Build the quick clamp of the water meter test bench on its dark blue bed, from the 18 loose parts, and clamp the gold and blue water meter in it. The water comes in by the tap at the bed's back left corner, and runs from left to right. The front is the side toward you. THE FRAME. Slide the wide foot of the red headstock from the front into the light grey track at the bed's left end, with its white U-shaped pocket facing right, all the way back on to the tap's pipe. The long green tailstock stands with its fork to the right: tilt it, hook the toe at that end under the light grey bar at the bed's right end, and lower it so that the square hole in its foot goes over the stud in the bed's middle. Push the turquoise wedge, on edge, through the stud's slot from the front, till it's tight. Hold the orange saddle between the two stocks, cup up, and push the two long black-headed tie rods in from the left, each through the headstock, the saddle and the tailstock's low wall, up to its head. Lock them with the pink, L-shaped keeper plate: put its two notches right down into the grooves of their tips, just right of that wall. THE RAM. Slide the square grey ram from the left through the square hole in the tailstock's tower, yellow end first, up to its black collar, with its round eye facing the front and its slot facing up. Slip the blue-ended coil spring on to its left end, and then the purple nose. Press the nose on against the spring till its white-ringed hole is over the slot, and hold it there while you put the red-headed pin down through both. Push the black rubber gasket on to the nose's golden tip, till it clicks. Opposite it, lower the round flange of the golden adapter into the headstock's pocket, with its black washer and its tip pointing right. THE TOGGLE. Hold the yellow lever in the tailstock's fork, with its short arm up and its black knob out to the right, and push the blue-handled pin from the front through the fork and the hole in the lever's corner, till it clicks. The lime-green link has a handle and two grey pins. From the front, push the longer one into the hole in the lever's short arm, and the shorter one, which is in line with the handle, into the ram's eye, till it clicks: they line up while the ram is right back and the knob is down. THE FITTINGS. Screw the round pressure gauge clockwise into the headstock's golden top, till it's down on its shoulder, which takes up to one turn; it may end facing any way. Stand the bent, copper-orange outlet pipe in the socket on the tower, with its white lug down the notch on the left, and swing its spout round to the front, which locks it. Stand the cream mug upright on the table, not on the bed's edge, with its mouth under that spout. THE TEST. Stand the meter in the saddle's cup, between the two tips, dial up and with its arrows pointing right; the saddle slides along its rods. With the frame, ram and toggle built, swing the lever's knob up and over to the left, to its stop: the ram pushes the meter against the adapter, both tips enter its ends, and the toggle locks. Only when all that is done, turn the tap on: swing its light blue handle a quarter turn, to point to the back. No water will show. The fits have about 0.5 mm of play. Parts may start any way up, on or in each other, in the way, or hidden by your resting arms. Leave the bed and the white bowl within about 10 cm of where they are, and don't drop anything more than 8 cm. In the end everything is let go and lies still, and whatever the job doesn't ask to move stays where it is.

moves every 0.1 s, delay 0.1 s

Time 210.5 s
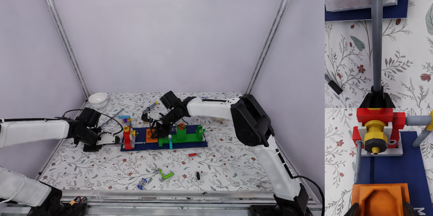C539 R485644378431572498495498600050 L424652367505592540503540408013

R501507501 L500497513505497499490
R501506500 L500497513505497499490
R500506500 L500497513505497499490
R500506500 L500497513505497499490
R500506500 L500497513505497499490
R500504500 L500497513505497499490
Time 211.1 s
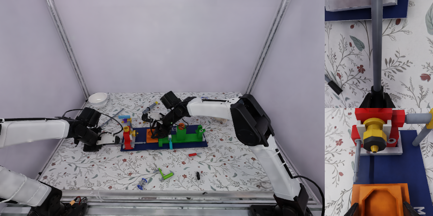C539 R485645378431572498495498600050 L424652367505592539503539408013

L500497513505497499490
L500497513505497499490
L500497513505498499490
L500497513505498499490
L500497513505498499490
L500497513505498499490
L500497513505498499490
L500497513505498499490
L500497513505498499490
R499499499 L500498509504498499490
R499499498 L501498506503498499490
R499499497 L501499503502498499490
R499499496 L501500500501498500490
R498500495 L502501498
R498500494 L502500498
R499500493
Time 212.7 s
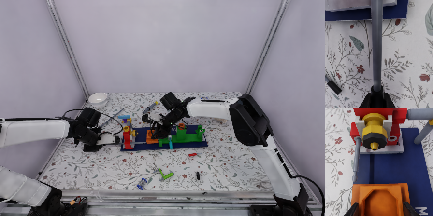C539 R485646378431573498495499600050 L424652367505592539504539408013

R500500494
R502501494
R502500494 L498501499
R502499493 L498501499
R501498494 L498501499
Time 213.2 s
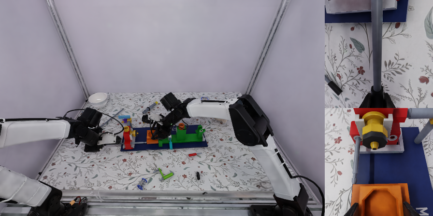C539 R485647378431573498495499600050 L425652367505592540504540408013

R500497494 L497501499
R500496495 L497500499
R500496495 L497500499
R500495495 L497500499
R500493497 L497500499
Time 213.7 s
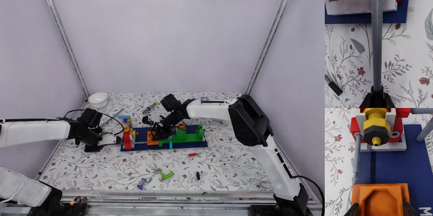C539 R486649377432573497495499600050 L425652367505591540504540409013

R499490499 L497500499
R499490502 L497500499
R500493502 L497500499
R500498501 L497500499
R500502501 L497500499
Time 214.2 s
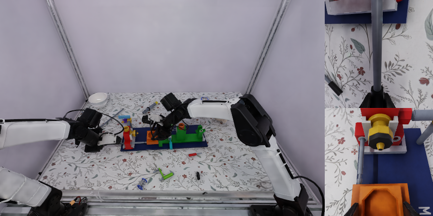C539 R485646376431572498495498600050 L425652367505591541504540409013

R500503501 L498500499
R500503500 L498500499
R500503500
R500502500 L498501499
R500502500
R500502500
R500502500
R500502500
R500502500 L502501499500500499490
R500502500 L505502500500499498490
R500502500 L507501501
R500502500 L508501502
L509501502
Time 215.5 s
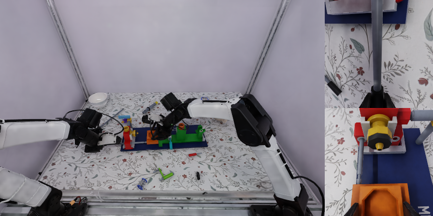C539 R486646376431572498496498600050 L425652366505591540505540409013

L511501503501501499490
L510501503
L509501503
L508501504
L507501504
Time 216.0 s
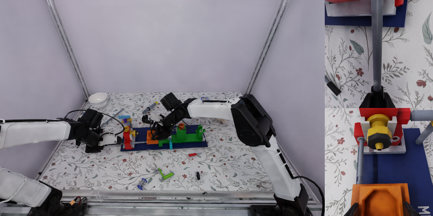C539 R486646376431572498496498600050 L426652366505591541506540409013

L507501504
L507501504
L507501504
L506500504
L505500504
L505500503
L504500503
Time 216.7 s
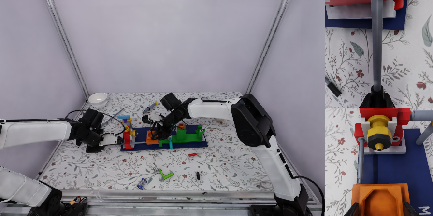C539 R485646376431572498495498600050 L427652366505591541505541409013

R500502501 L504500503
L503500503
L503500503
L503500503
L503500503
L503500503
L503500502
L503500502
L503500502
L502500502
L502500502
L502500502
L502500502
L502500502
L503498501500500500490
L504497500500499502490
L507497500
L508497500
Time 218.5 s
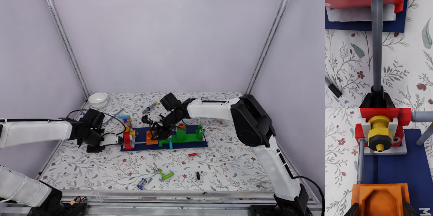C539 R485646376431572498495498600050 L428652366505591541505541409013

L506498500
L503498499
L504498500
L504498500
L501499500
